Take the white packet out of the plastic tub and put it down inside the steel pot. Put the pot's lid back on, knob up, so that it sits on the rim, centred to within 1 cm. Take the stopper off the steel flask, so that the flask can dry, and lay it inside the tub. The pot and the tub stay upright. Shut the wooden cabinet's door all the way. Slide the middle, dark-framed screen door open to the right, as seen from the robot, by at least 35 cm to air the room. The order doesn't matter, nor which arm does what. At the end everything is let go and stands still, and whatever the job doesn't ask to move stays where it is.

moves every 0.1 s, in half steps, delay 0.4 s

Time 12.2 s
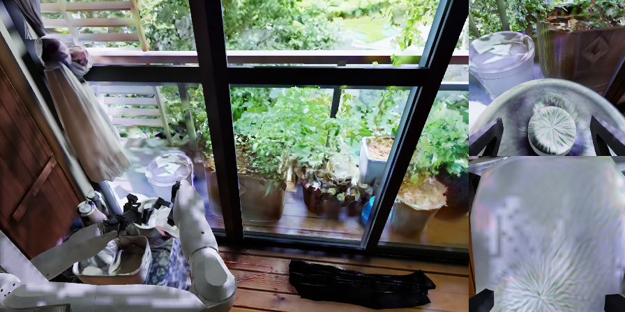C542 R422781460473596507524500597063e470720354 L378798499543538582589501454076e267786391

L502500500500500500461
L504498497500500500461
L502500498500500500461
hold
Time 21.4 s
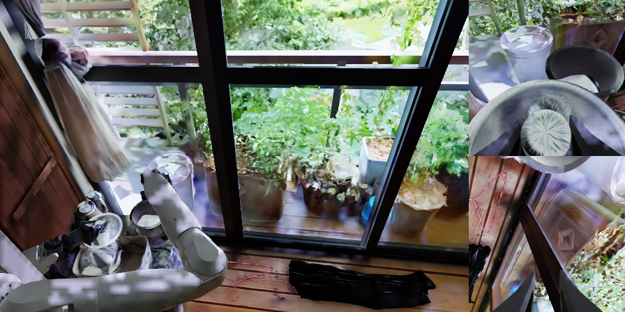C542 R416768488511590541470464588022e464721372 L338782466543538582588501453040e225785364

R577418528524488460496e508486476
R568418542524490458500
R561428549519492456500
R562420557521494456500
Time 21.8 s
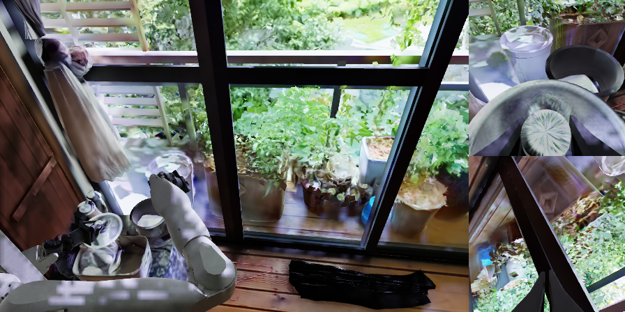C542 R436752487524576561444460572003e472712358 L338782466543538582588501453040e225785364

R561410561526494457500
R557410562526494457500
R558416559522494458500
R558420558522494458500
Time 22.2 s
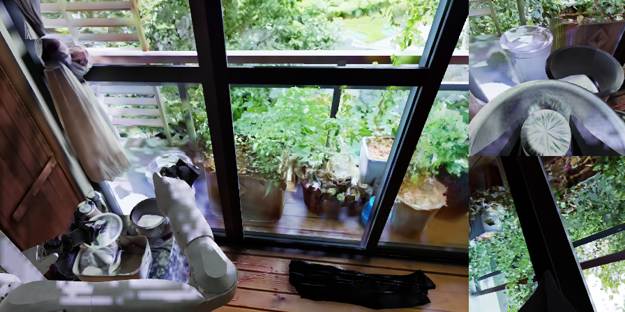C542 R449736496539555574427470561000e473710357 L338782466543538582588501453040e225785364

R553420554522496460500
R553426550520496462500e490508526
R539442542516496471500e491510522
R531460531511498480500
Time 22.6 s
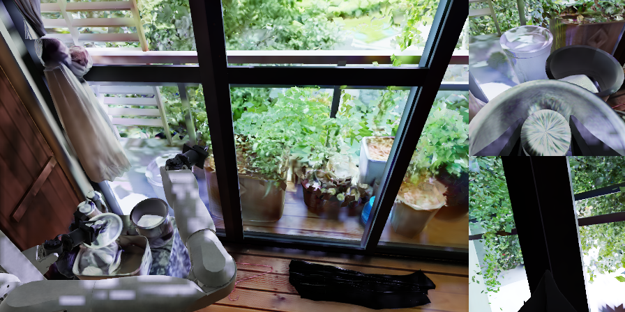C542 R461718508548527584416484553000e472709361 L338782466543538582588501453040e225785364

R517490516504500489500
R505500505
hold
hold
